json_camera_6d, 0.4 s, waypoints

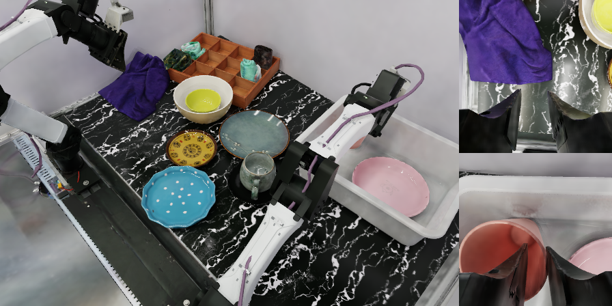R 387 -76 999, 42 -7 90, 78 53 -32, 20. L -320 -260 1044, 44 11 89, 76 49 -43, 30. Camera 823, 0 -65 -76
{"right": {"position": [0.387, -0.076, 0.999], "rotation": [0.459, -0.844, -0.277, 0.783, 0.531, -0.324], "gripper": 0.020}, "left": {"position": [-0.320, -0.260, 1.044], "rotation": [0.488, -0.863, -0.132, 0.757, 0.494, -0.429], "gripper": 0.030}}

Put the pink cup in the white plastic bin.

{"right": {"position": [0.341, -0.123, 0.926], "rotation": [0.327, -0.889, -0.321, 0.815, 0.437, -0.381], "gripper": 0.033}, "left": {"position": [-0.320, -0.260, 1.044], "rotation": [0.488, -0.863, -0.133, 0.756, 0.494, -0.429], "gripper": 0.030}}
